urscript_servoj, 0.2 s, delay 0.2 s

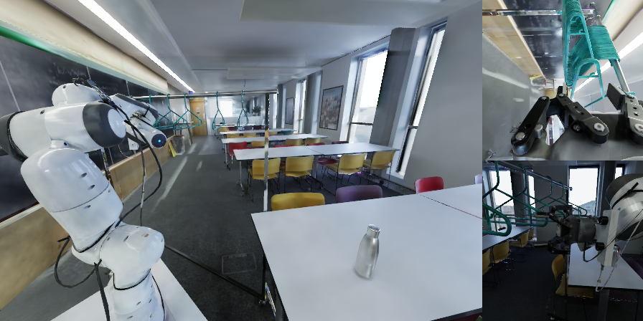R joints 30 -15 27 -119 131 144 -34, 614 -299 647, 99 -11 8, -9 -3 100, 63. Camera -514 35 732, 65 -70 -28, -74 -67 -3
servoj([0.5224, -0.2532, 0.4659, -2.0698, 2.2812, 2.5192, -0.6008])
rq_move(73)

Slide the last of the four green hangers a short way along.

servoj([0.5310, -0.3947, 0.4081, -2.2129, 2.2353, 2.4508, -0.5091])
rq_move(0)
